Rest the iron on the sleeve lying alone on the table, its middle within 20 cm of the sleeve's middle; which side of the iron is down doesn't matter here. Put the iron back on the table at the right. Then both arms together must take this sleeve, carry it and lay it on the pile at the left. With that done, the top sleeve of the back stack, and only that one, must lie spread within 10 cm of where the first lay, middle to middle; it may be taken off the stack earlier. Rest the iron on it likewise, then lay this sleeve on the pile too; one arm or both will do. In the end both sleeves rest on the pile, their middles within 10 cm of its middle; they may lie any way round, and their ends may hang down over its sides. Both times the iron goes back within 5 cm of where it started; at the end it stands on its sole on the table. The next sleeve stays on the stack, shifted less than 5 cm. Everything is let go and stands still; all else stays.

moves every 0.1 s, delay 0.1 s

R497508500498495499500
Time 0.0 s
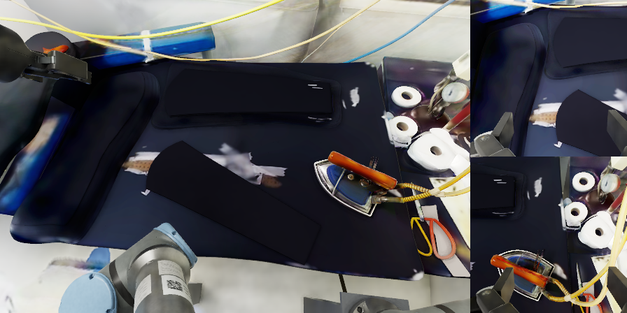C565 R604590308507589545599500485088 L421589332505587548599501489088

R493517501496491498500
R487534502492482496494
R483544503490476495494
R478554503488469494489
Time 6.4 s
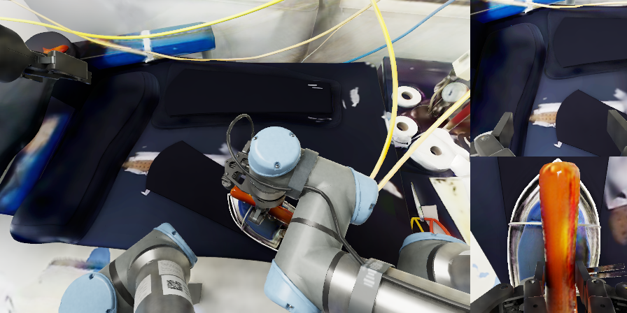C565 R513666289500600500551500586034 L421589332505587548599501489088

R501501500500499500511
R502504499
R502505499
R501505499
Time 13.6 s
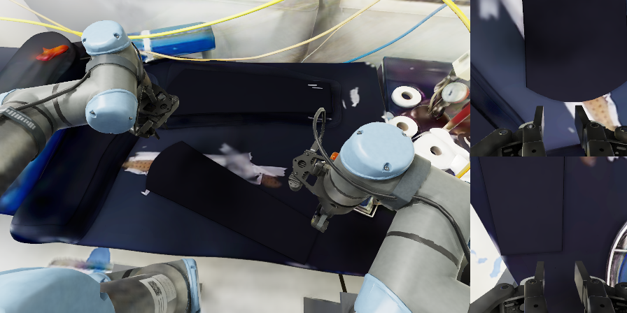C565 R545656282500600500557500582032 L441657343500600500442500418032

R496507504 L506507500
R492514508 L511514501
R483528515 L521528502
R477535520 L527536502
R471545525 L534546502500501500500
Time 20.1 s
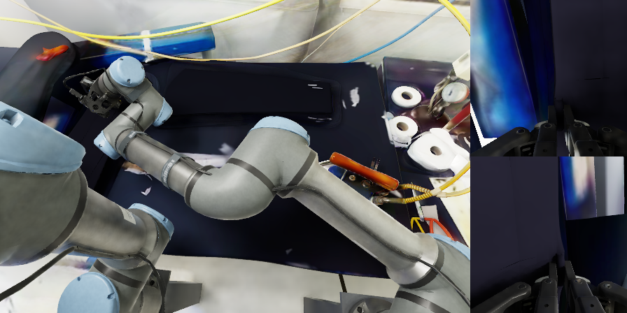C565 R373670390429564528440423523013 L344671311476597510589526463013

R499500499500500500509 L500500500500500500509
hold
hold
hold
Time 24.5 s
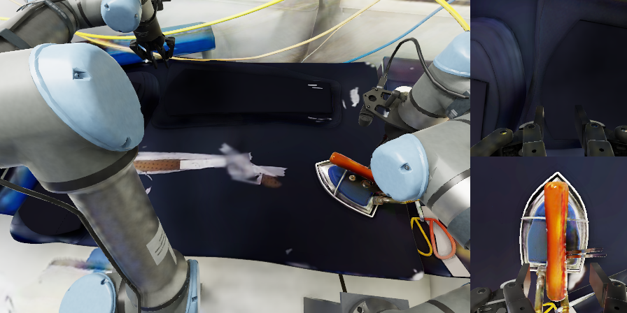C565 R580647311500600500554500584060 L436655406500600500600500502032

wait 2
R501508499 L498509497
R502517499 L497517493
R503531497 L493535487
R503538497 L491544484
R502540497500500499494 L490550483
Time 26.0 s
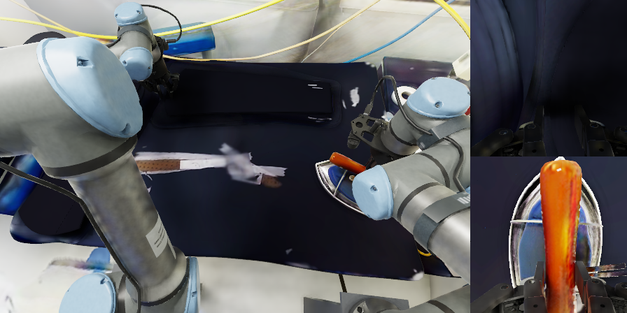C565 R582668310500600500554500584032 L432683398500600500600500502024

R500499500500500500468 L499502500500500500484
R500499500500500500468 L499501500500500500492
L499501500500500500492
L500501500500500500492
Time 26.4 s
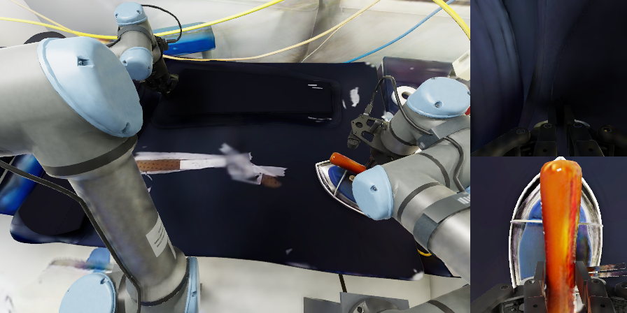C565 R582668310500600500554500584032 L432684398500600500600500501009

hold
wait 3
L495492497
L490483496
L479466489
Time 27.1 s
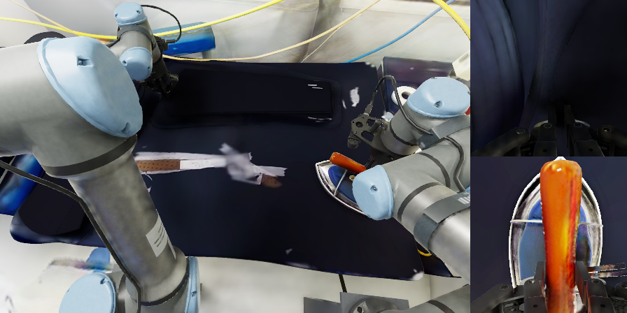C565 R582668310500600500554500584032 L431683398500600500600500501009

L472455485
L463457468500501500492
L461467454500502500492
L462482440500503500492
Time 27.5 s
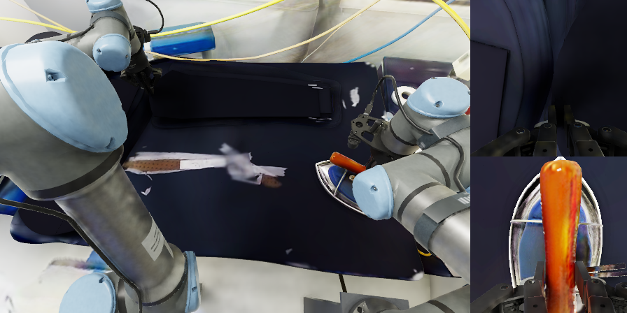C565 R582668310500600500554500584032 L421669390500600500600500501009

L465489437501504500492
L472497435501504500492
L478498435500504500492
L485500436500503500492
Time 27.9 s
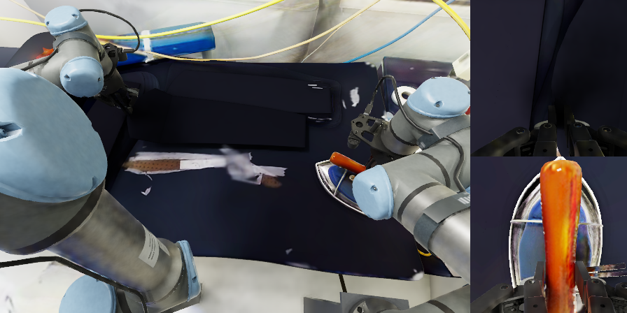C565 R582668310500600500554500584032 L409666367500600500600500496009

L488500436500503500492
L491502435501503500492
L492501435501504500492
L494504435501504500492
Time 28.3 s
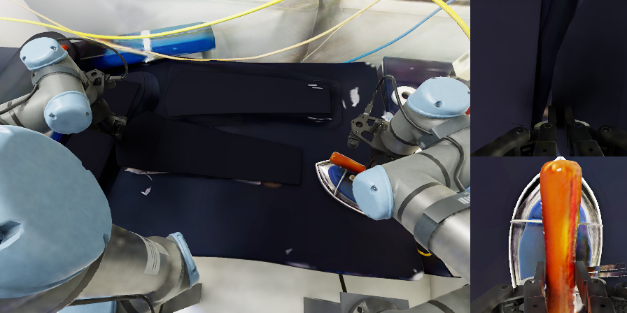C565 R582668310500600500554500584032 L404667344501600500600499492009

L495506436500503500492
L503517445500502500492
L510525454500502501492
L518534467
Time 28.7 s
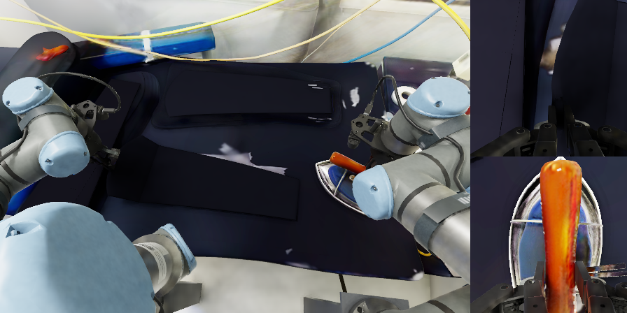C565 R582668310500600500554500584032 L403671322501600500599499488009

L521537474
L519534483
L515529488
L507521494
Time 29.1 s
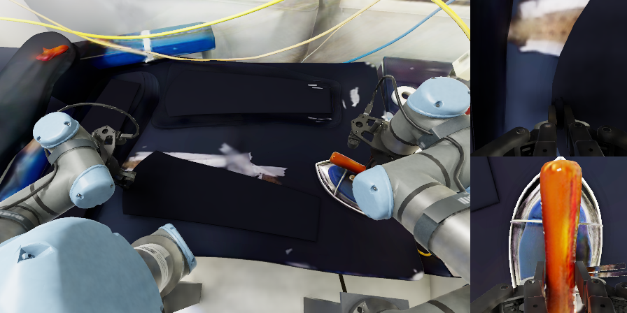C565 R582668310500600500554500584032 L410684313500600500599500487009

L503518497
L501510500500501500523
L500504500500501500523
L500494500500500500523
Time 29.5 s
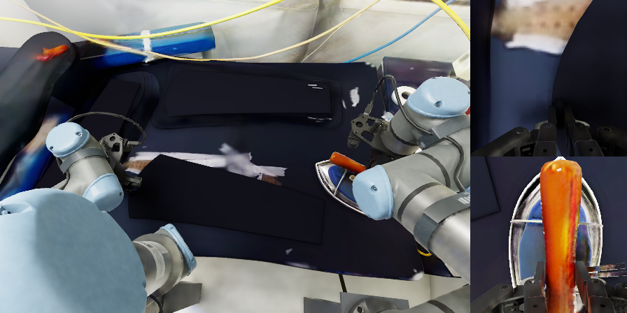C565 R582668310500600500554500584032 L411689312500600500599500487014

L500488500500500500513
L499485501
L499486501
L499491501
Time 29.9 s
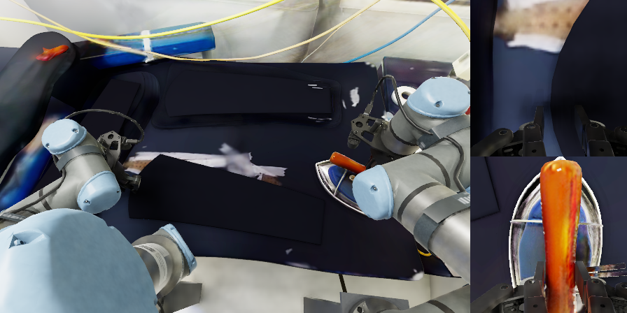C565 R582668310500600500554500584032 L411686311500600499599500487032

L499495501
hold
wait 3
R500492500 L503494505500504500500
R500483500 L506488510500509500500
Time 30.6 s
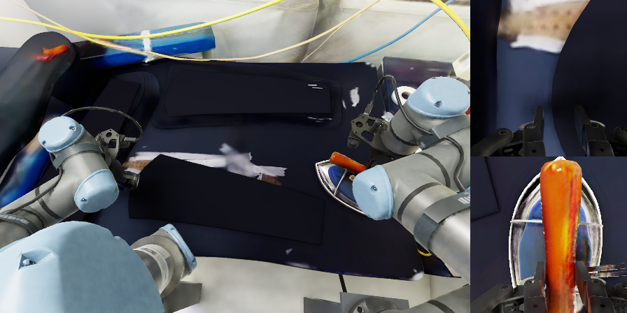C565 R582667310500600500554500584032 L411684312500600500599500486032

R490471498500499500490 L510480516500515500500
R480466495500497500490 L511478519500518500500
R461474491500495500490 L512476520500519500500
R451486488500494500490 L512476520500519500500
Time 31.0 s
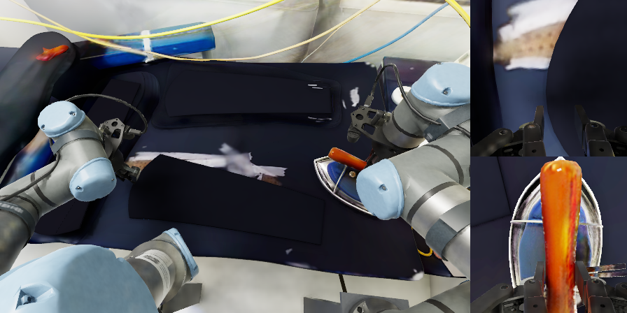C565 R577658309500600500552500585032 L414677317500600500595500469032

R441497485499493500490 L510480516500516500500
R439500484499492500490 L508484514500513500500
R437501484499492500490 L504492507500507500500
R437501484500492500490 L502496503
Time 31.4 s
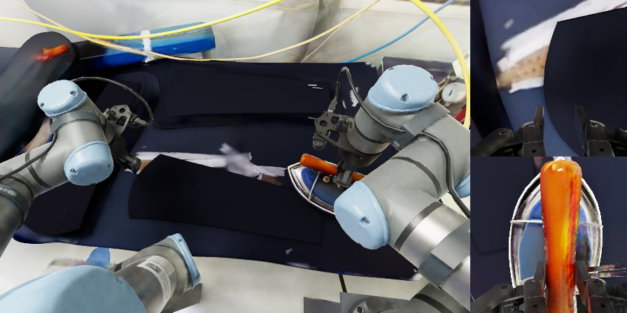C565 R556655305500600500544500590032 L418670323500600500588500452032

R437501484500493500490
R436501485500492500490
R437501485500493500490
R438501485500492500490
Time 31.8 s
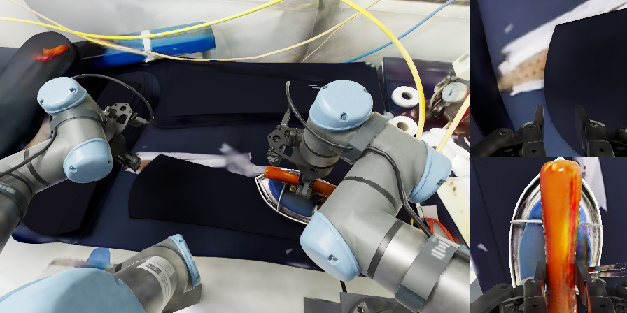C565 R533656299500600500535500594032 L418670323500600500587500450032

R446501487500494500490
R454502490500494499490
R471513493500497499490
R482523496
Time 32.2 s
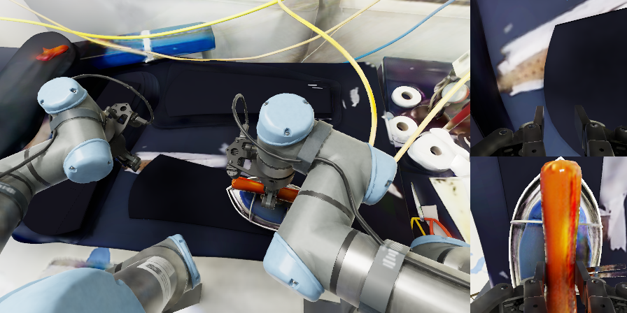C565 R515656295500600500528500596032 L418670323500600500587500450032

R495526498
R498522498
R500516499
R500514499
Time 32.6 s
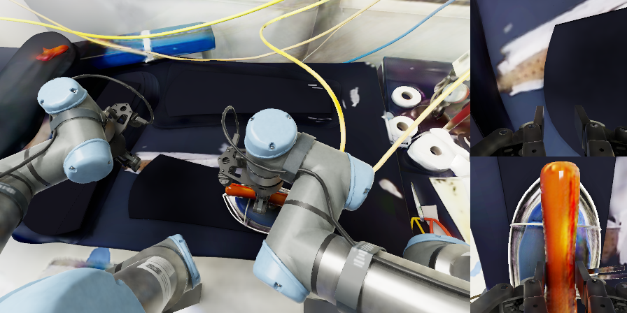C565 R512663295500600500527500596032 L418670323500600500587500450032

R501507499500499500514
R502504499499499500514
R501501499499499500514
R501502499499500500511
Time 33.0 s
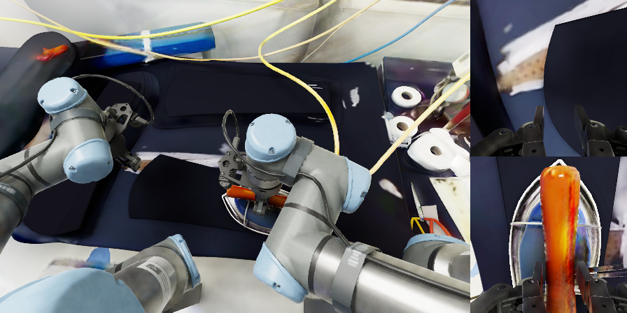C565 R511666295500600500527500596041 L418670323500600500587500450032

R502504499
R502506499
R501505499
R502504499
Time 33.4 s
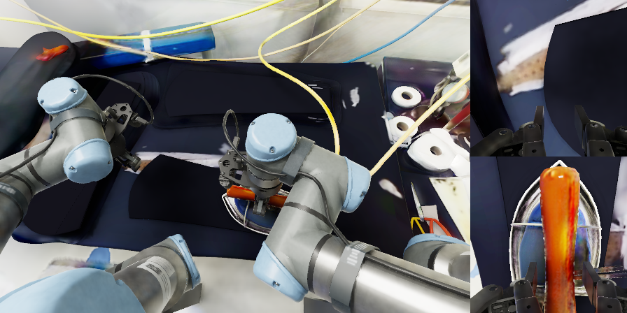C565 R511666295499600500527500596046 L418670323500600500587500450032

R502502499
R502502499
R501502499
R501502499
R501502499
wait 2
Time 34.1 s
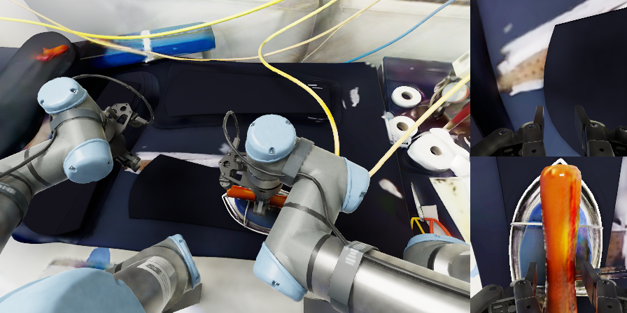C565 R512667295500600500527500596046 L418670323500600500587500450032

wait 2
R500499500500500500460
R500498500500500500460
R500498500500500500460
R499498500500500500468
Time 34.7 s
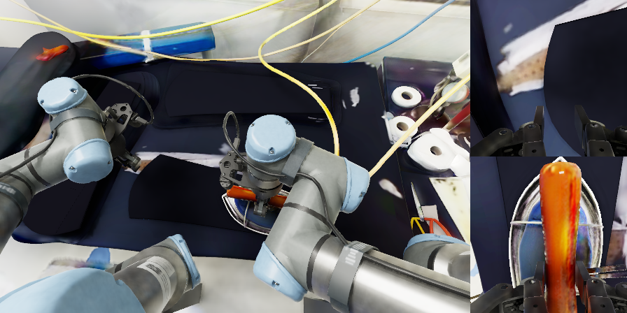C565 R512667295500600500527500596032 L418670323500600500587500450032

R500488501501500500468
R501479501501500500468
R515469505501502501490
R528468509500504501490
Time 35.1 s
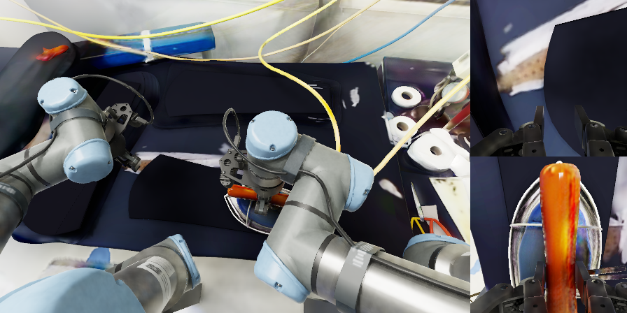C565 R513663295501600500527500596032 L418670323500600500587500450032

R549477514500507501490
R557489516500507501490
R566498517501508500490
R566499518501508500490
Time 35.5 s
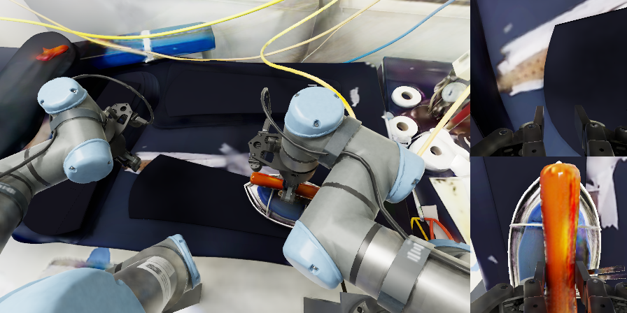C565 R530656299500600499534501594032 L418670323500600500587500450032

R568498518501509500490
R568498518500509501490
R568498518500509501490 L500509504
R567499518500508500490 L500518509
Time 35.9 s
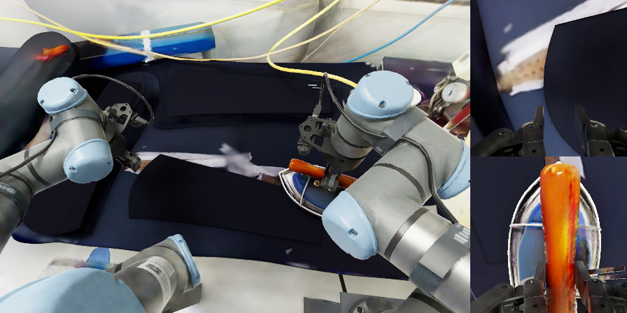C565 R555656304500600499544500590032 L418670323500600500587500450032

R560499517501507500490 L500533514
R553498515501506500490 L499539516500499499500
R536509511501505501490 L499539511
R524520509501503500490 L500532505
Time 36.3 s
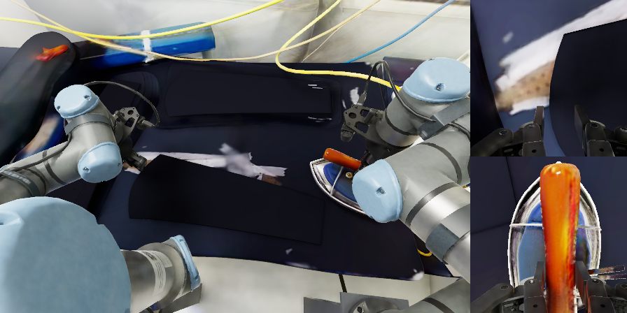C565 R576657309500600499552501585032 L418681328500600500587500451032

R509526505 L500522501
R504522502 L500516500
R500516501 L500508500500500500469
R500512501 L500504500500500500469
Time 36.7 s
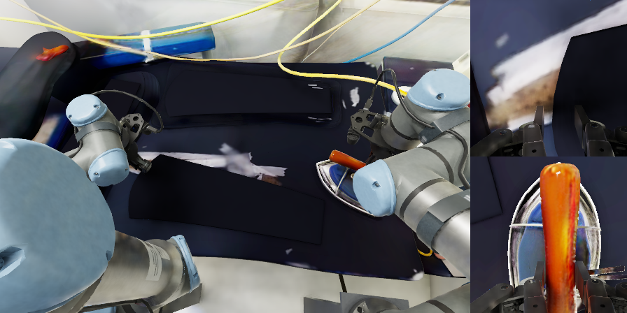C565 R581665310500600500554500584032 L418689329501600500587500451032

R500506502500500500529 L500500500500500500469
R500501501500500500529 L500500500500500500484
R500499501500500500529 L500500500500500500492
R500499501501500500524 L500500500500500500492
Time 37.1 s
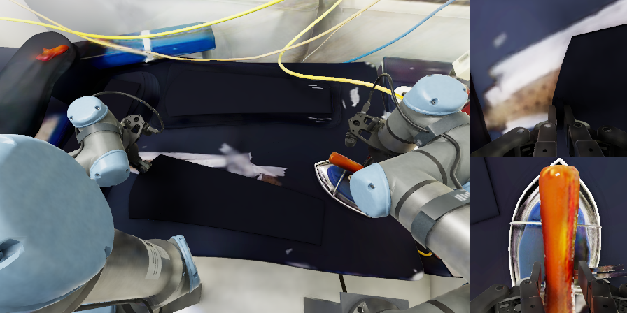C565 R581667311500600499554500584044 L418689329501600500587499451009

R500499501500500500511 L500500500500500500492
hold
hold
hold
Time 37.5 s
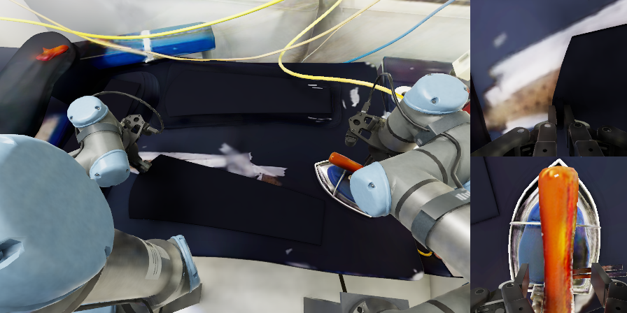C565 R580667311500600499554500584062 L418689329501600500587499451009

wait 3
R500490500
R500479500
R491468492501498500500
R482465483501495500500
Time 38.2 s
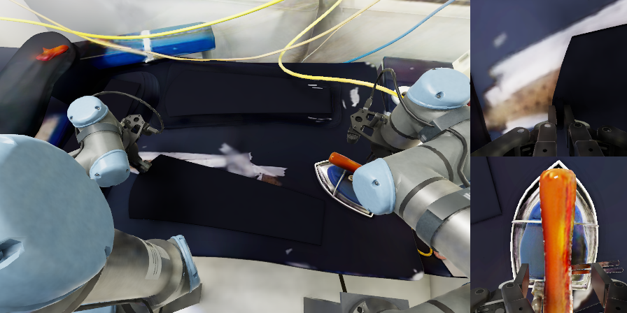C565 R580663310500600499553500585062 L418689329501600500587499451009

R465477468501489500488
R457490460500486500488
R448501451500483500480
R446501449500483500490
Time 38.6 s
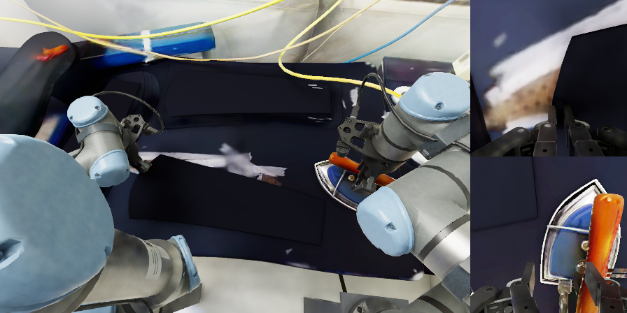C565 R568656299500600500542500591050 L418689329501600500587499451009

R448501451500483500485
R453502455500485500492
R466501467500489500491
R475501475500492500500
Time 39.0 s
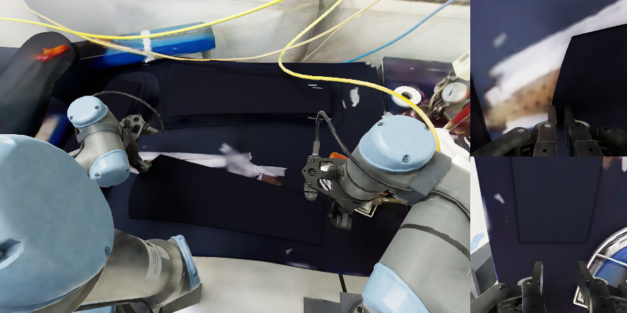C565 R550656283500600500523500597035 L418689329501600500587499451009

R489500489499496500500
R495500495
hold
hold
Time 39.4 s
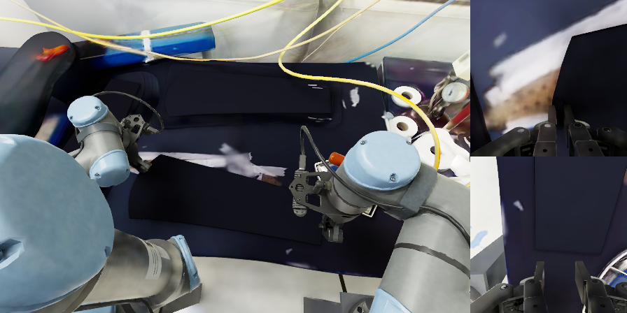C565 R546656278500600500518500598032 L418689329501600500587499451009

hold
R494509497
R488519495
R477539491
R471550488
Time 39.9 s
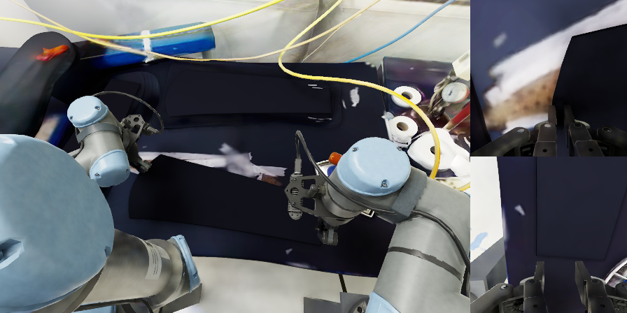C565 R543660277500600500518500598032 L418689329501600500587499451009

R468557486
R469555486
R480547491
R491539495
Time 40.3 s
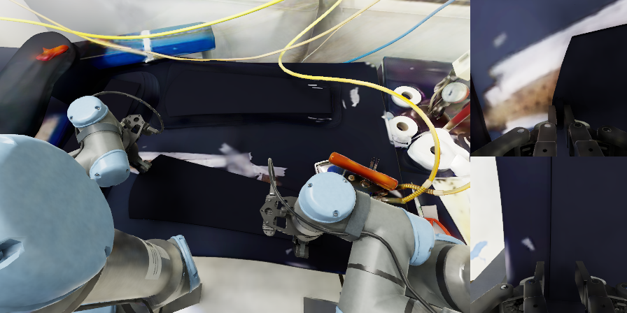C565 R531679273500600500518500598032 L418689329501600500587499451009

R500526499
R500519500
R500509500500500500468
R501504500500500500468
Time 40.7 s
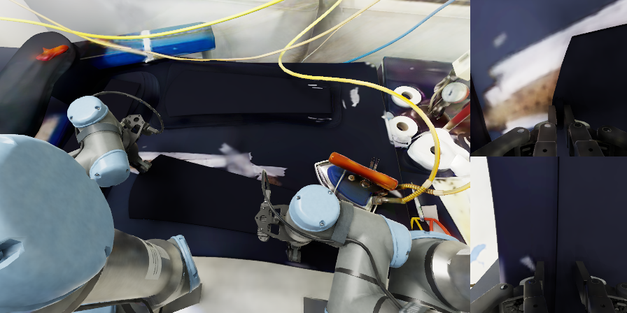C565 R530689273500600500518500598032 L418689329501600500587499451009

R501500500500500500468
R501500500500500500483
R501500500500500500492
R501500500500500500492
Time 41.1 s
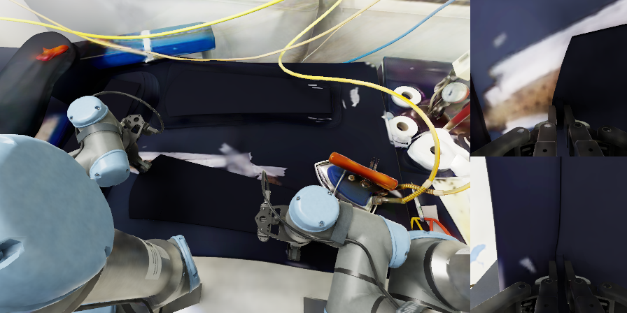C565 R530689273500600500518500598009 L418689329501600500587499451009

R501500500500500500492
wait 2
R499490501501499500492 L498489500
R498480502 L497479499500499501492
R495458505502498500492 L494457498
R493445506503498500492 L492445496500497501492
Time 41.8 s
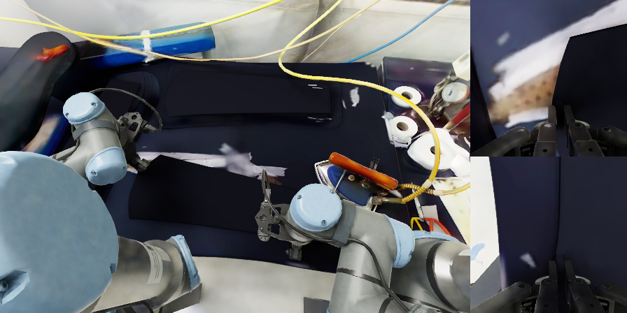C565 R530685273500600500517500599009 L417685328500600500587499451009

R487435517505494500492 L481435493501494500492
R482436526506490500492 L471436488500490500492
R473450545507484500492 L456450481501485500492
R468464555507481500492 L447464477500482500492
